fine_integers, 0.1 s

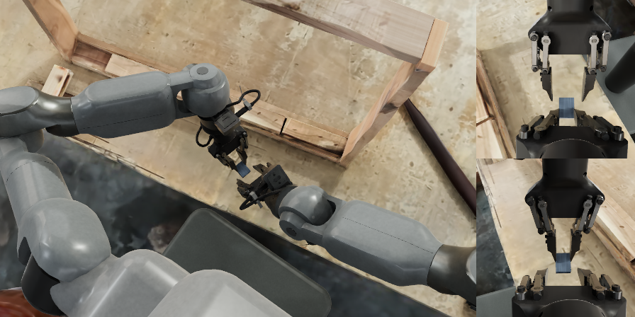R 343 132 88, 14 53 -84, 97 -26 0, 49. L 351 157 85, -11 -41 -91, -97 25 0, 24. Camera 108 -7 1310, 20 14 -97, 57 -82 0
34322,13201,8841,-21563,-16583,-6362,4931,35098,15735,8533,16907,-21926,3736,2407

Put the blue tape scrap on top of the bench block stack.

34453,11607,10903,-21578,-16499,-6525,5060,34884,16282,8631,17075,-21798,3793,0
